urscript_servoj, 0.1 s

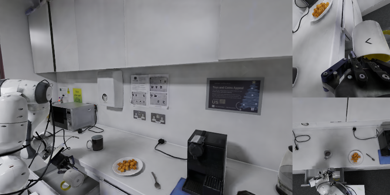R joints 1 10 48 -152 -64 108 21, 329 112 -35, 41 -74 -53, -84 -8 -53, 10. Camera -102 -773 562, 80 58 -14, 58 -81 -1
servoj([0.0248, 0.1725, 0.8384, -2.6483, -1.1083, 1.8799, 0.3598])
rq_move(227)

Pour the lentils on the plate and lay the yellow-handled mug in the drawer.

servoj([0.0932, 0.4789, 0.7260, -2.5533, -1.2950, 1.8022, 0.5669])
rq_move(255)
